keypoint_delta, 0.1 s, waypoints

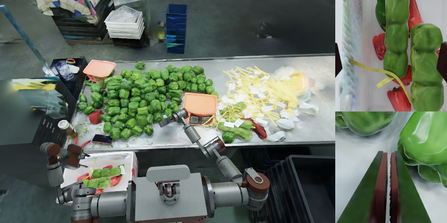R -56 1329 808, -28 87 41, 83 0 55, 2. L -605 1229 428, 44 90 4, 7 1 -100, 72. Camera 1368, -2 82 57, 100 3 0

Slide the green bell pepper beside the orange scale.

R497494489498500500506500504 L499500501501499503502501494
